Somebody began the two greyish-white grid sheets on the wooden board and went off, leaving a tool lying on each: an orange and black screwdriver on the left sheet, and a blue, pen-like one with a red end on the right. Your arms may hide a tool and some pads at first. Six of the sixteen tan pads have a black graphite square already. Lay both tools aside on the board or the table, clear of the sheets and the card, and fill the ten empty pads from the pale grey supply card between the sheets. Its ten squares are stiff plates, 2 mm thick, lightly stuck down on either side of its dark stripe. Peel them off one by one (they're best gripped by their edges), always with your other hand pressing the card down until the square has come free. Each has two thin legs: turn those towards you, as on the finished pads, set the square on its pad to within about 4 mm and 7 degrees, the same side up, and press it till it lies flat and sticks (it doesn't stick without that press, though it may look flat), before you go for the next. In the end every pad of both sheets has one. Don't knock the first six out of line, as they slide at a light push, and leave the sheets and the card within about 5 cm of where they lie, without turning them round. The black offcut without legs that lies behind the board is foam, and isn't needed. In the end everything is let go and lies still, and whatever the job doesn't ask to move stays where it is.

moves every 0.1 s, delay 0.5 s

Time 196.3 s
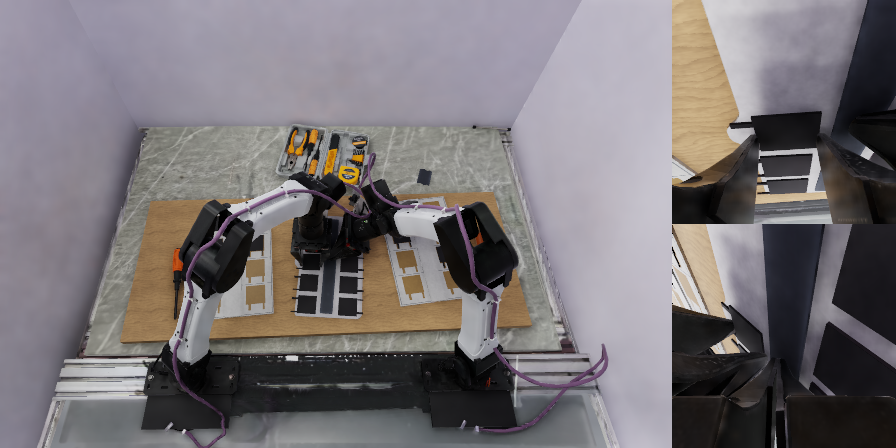C560 R502735364426568501568574499000 L491736361502600500600498494044

R505508501500501496500 L505474506505499497490
R505508501500501496500 L505470506505500497490
R505507501500501496500 L504470505504500497490
R505508501500501496500 L502470502503500498490
R505508501500501496500 L500472500
R505508501500501496500 L500473499502499499490
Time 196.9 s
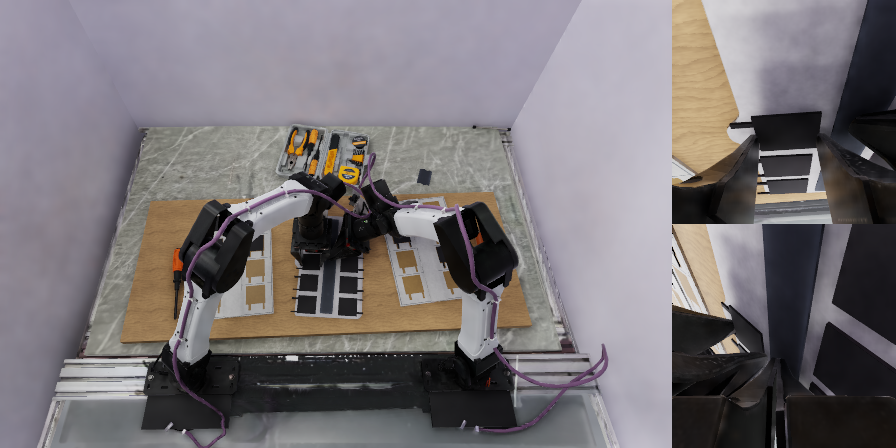C560 R502735364426568501568574499000 L491736361502600500600498494044

R505507501500501496500 L495476498501492499490
R505508501500501496500 L492476498501484499490
R505508501500501496500 L486476498502477499490
R505508501500501496500 L481475497502473499490
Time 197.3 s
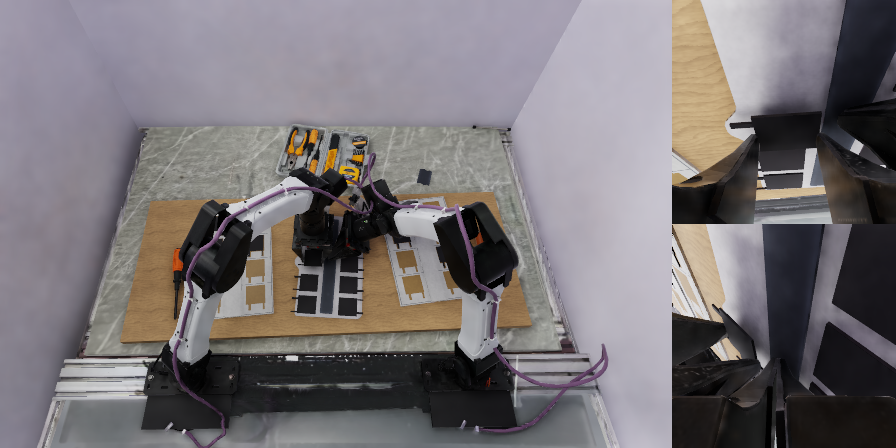C560 R502735364426568501568574499000 L492733362503600501600497494044

R505508501500501496500 L473474497503471498490
R505508501500501496500 L471471501505470497490
R505508501500501496500 L470471501506469497490
R505508501500501496500 L472474503507470497490
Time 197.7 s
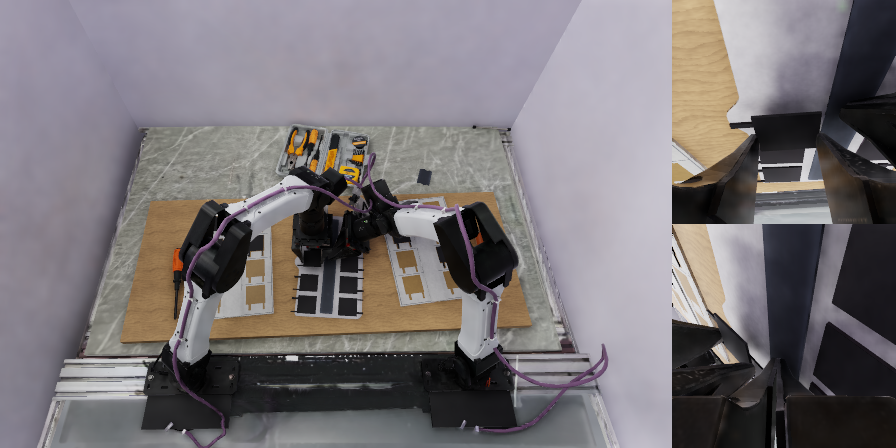C560 R502735364426568501568574499000 L491733361501600499600499502044

R505508501500501496500 L472477503507470497490
R505508501500501496500 L472480503506470497490
R505508501500501496500 L472480503507470498490
R505508501500501496500 L472480503507470498490
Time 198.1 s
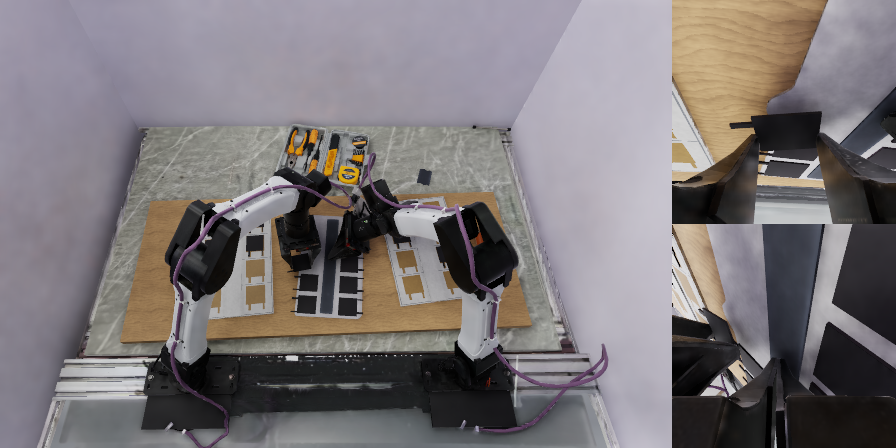C560 R502735364426568501568574499000 L483732359498600496597503524044

R505508501500501496500 L474481502507470498490
R505508501500501496500 L475482503507471498490
R505508501500501496500 L477483503507470498490
R505508501500501496500 L479484503506470499490
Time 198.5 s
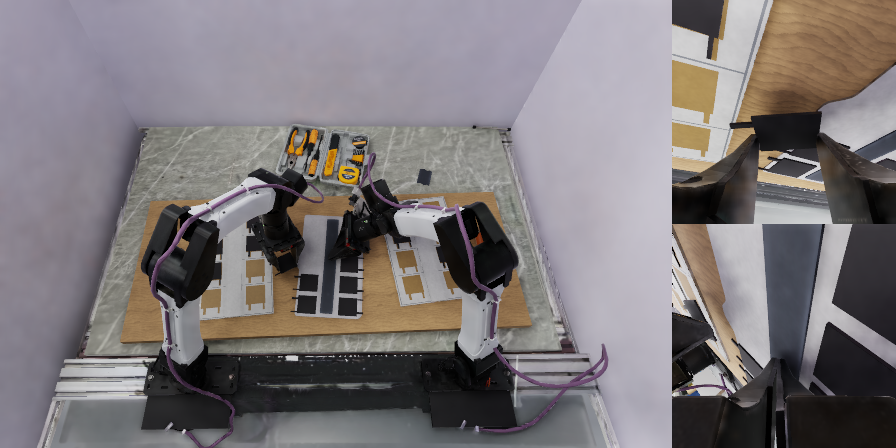C560 R502735364426568501568574499000 L473731358498600496587504550044

R505508501500501496500 L483485503506470499490
R505507501500501496500 L485485503506470499490
R505508501500501496500 L488486503506470499490
R505508501500501496500 L489485503506470499490
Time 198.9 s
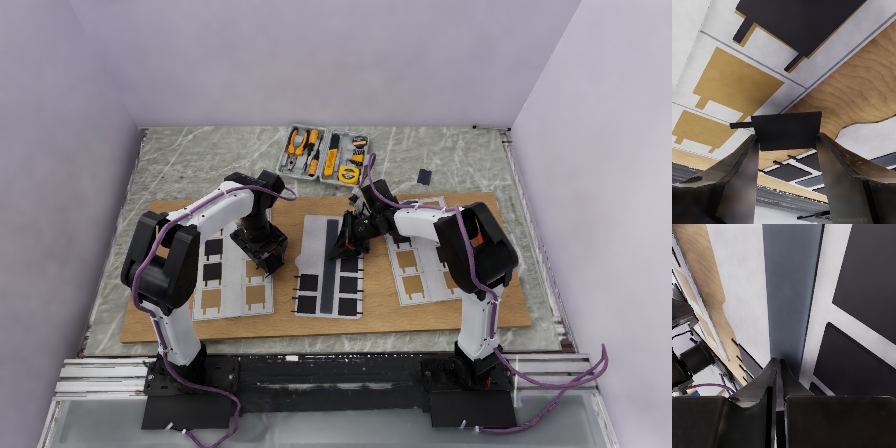C560 R502735364426568501568574499000 L464731357499600496570504571044

R505508501500501496500 L492484503506470499490
R505508501500501496500 L493484503506469499490
R505508501500501496500 L493489503505472499490
R505508501500501496500 L492493503505475500490
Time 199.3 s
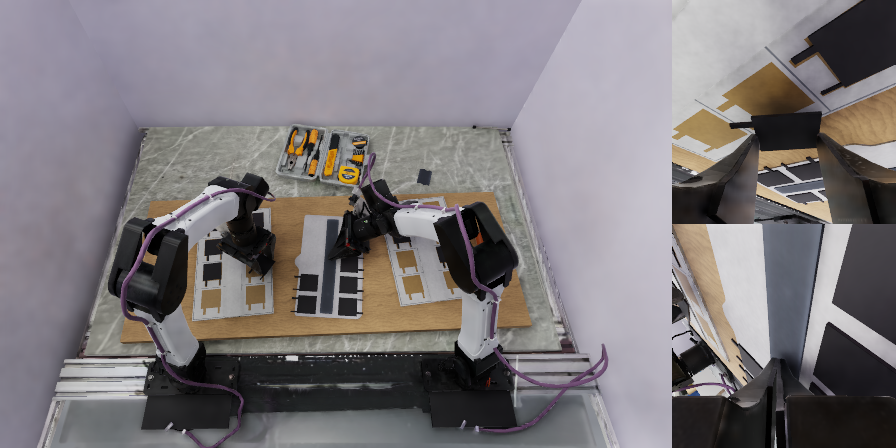C560 R502735364426568501568574499000 L459731356499600496550504587044

R505508501500501496500 L492496504504479500490
R505508501500501496500 L493496504504482500490
R505507501500501496500 L494492505505487499490
R505508501500501496500 L494493504505486500490
